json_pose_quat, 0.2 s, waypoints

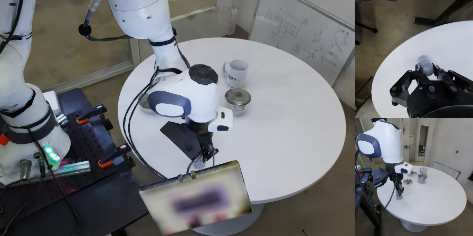R 401 -238 78, 2 0 -100, -14 99 0, 38. Camera 64 -667 862, 34 57 -74, 85 -53 -1
{"arm": {"position": [0.401, -0.238, 0.078], "rotation": [0.008, -0.068, 0.998, -0.001], "gripper": 0.038}}

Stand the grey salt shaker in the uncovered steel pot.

{"arm": {"position": [0.395, -0.180, 0.132], "rotation": [-0.001, -0.063, 0.998, 0.001], "gripper": 0.000}}
